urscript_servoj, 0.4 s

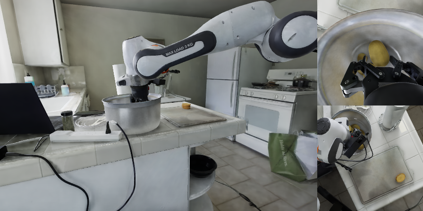R joints 18 53 3 -53 -20 108 -60, 770 212 34, 14 -24 -96, -98 7 -16, 87. Camera 219 692 243, 67 -71 -21, -73 -68 -3
servoj([0.3200, 0.9223, 0.0573, -0.9213, -0.3431, 1.8818, -1.0406])
rq_move(0)

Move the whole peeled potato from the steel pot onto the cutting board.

servoj([0.3189, 0.9205, 0.0573, -0.9256, -0.3419, 1.8895, -1.0388])
